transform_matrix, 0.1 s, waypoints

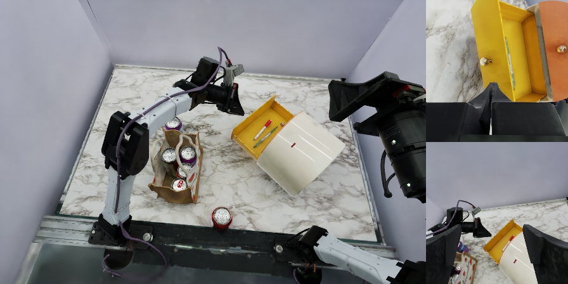R 218 -235 542, 99 10 2, 10 -96 -28, 90. L 423 -68 179, 19 -87 -46, -65 -46 61, 0. Camera -83 5 855, 48 2 -88, 8 -100 2
right matrix: 0.009 0.104 0.994 0.218 -0.277 -0.955 0.103 -0.235 0.961 -0.276 0.020 0.542; gripper: 0.090
left matrix: 0.737 -0.649 0.191 0.423 -0.179 -0.460 -0.870 -0.068 0.652 0.607 -0.455 0.179; gripper: 0.000

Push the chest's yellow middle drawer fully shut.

right matrix: 0.009 0.104 0.995 0.218 -0.278 -0.955 0.103 -0.235 0.961 -0.277 0.021 0.542
left matrix: 0.720 -0.677 0.155 0.428 -0.142 -0.363 -0.921 -0.070 0.680 0.640 -0.358 0.183
